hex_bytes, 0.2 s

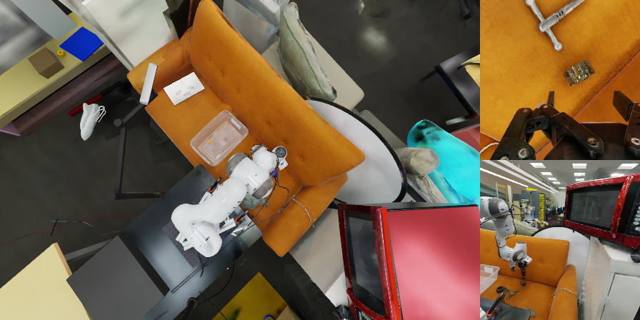R 237 1458 233, 0 100 0, 14 0 99, 79. Camera 1575, 0 99 17, 100 0 0

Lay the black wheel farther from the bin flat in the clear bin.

82780A7F67FD7FF7EB000
